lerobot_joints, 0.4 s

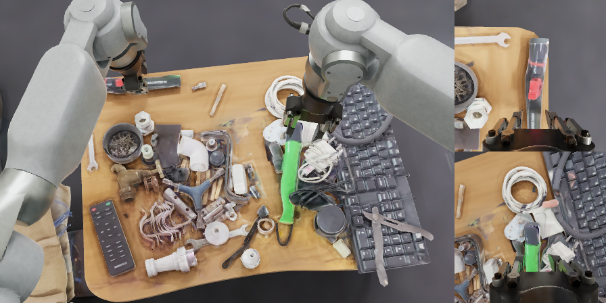R joints 10 55 -46 82 167 -30 87, 508 -133 86, -3 8 -100, -25 -97 -7, 39. L joints 0 -72 22 -48 -147 -19 -73, 685 142 29, 21 -11 -97, 98 -3 21, 36. Camera 127 47 1009, 37 -5 -93, -12 -99 0
{"right_j1.pos": 10.2, "right_j2.pos": 54.8, "right_j3.pos": -46.1, "right_j4.pos": 82.3, "right_j5.pos": 166.5, "right_j6.pos": -30.4, "right_j7.pos": 87.0, "right_grip.pos": 41, "left_j1.pos": 0.0, "left_j2.pos": -72.4, "left_j3.pos": 22.3, "left_j4.pos": -48.0, "left_j5.pos": -147.4, "left_j6.pos": -18.9, "left_j7.pos": -72.7, "left_grip.pos": 37}

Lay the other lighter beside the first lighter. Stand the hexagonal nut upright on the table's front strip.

{"right_j1.pos": 10.5, "right_j2.pos": 56.3, "right_j3.pos": -46.2, "right_j4.pos": 80.3, "right_j5.pos": 166.4, "right_j6.pos": -30.9, "right_j7.pos": 87.0, "right_grip.pos": 42, "left_j1.pos": -1.5, "left_j2.pos": -71.4, "left_j3.pos": 22.1, "left_j4.pos": -50.5, "left_j5.pos": -147.4, "left_j6.pos": -20.2, "left_j7.pos": -75.3, "left_grip.pos": 38}
